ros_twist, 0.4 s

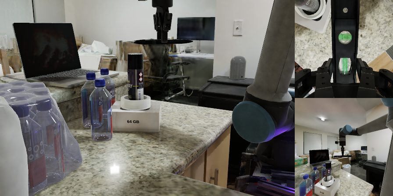R 406 -166 286, 0 0 -100, 48 -88 0, 37. Camera 246 921 325, 19 -95 -24, -98 -19 0

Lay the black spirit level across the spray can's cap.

twist: {linear: {x: 0.105, y: 0.273, z: -0.001}, angular: {x: 0.00, y: 0.00, z: 0.00}}
gripper: {position: 0.000}
